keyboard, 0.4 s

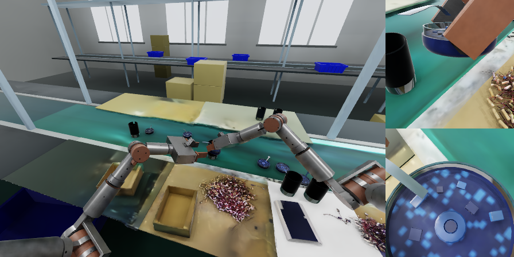R 104 469 591, -61 68 41, 74 33 58, 66. L 33 462 565, 85 34 39, 42 -1 -91, 72. Base. Camera 618, 0 52 85, 100 0 0

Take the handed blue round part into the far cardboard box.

R> x3 L> d13 f5 w5 e1
